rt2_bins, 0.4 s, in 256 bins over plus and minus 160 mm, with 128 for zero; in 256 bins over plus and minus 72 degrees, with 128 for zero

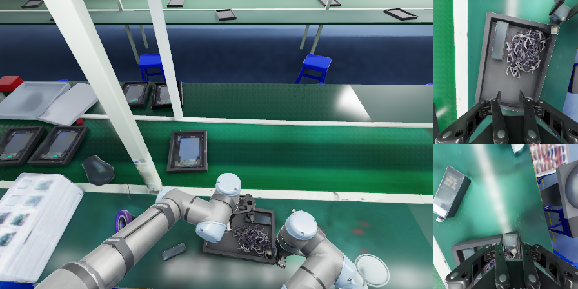R 275 -216 70, 0 0 -100, -96 29 0, 35. L 379 -12 97, 0 0 -100, -100 -9 0, 46. Camera 64 0 965, 64 4 -76, 4 -100 -2

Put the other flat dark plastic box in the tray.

0 137 186 127 128 128 70 254 92 206 121 128 128 147 101
